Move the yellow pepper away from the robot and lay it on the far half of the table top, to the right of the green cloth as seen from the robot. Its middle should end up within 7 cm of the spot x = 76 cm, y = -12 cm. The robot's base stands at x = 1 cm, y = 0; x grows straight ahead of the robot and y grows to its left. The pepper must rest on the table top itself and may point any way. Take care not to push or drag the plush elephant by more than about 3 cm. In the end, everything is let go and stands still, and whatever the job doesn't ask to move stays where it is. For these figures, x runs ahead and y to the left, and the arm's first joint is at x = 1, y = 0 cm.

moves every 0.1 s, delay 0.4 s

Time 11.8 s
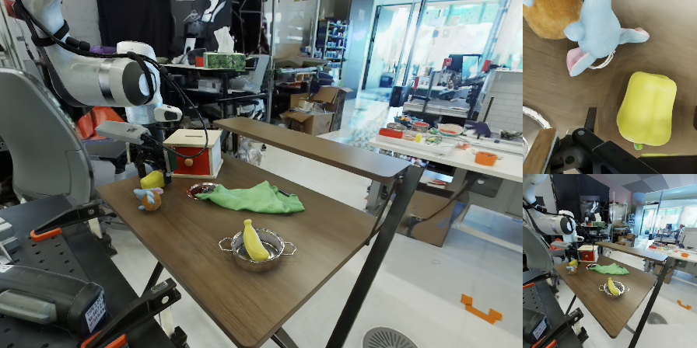C524 R429586422501600500409501541088e417439339

R500499500500500501460
R500500500500500501460
R500500500500500501460
R499500499500500501460
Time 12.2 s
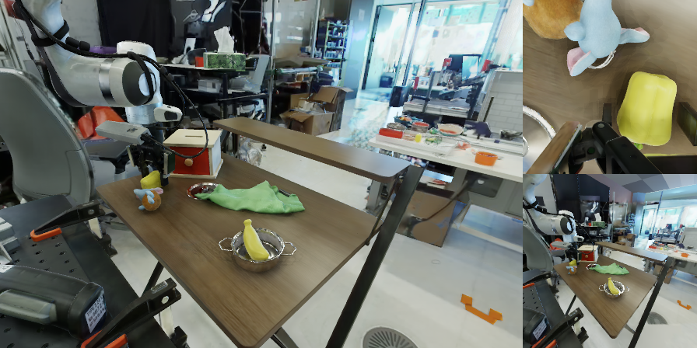C524 R429586422501600500408501540059e417439339

R499500499500501501460
R499500499500501501460
hold
hold
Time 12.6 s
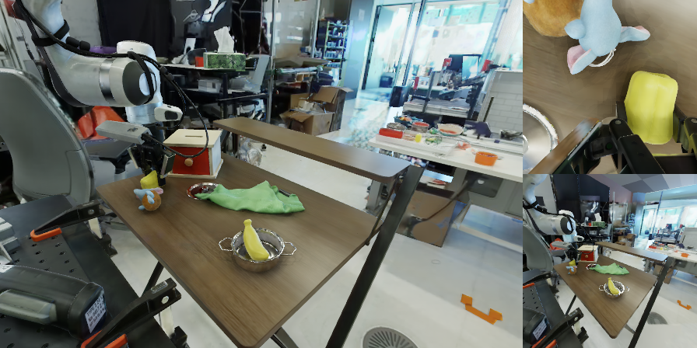C524 R429585422501600500408501540041e417439339

hold
hold
R500482499
R501464499
